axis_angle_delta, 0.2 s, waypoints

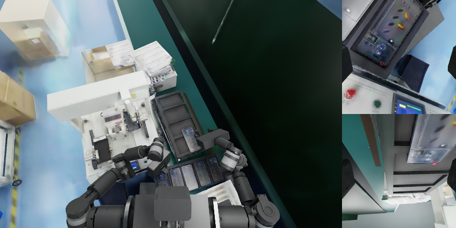R 429 -192 313, 55 29 -78, -41 91 6, 86. L 211 65 183, -38 0 -93, -74 60 30, 86. Camera 60 12 1284, 46 -1 -89, 0 -100 1

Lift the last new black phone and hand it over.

right position: 0.6 -4.1 2.8; rotation: 0.65 -0.65 0.39 5.2
left position: 0.0 0.0 0.0
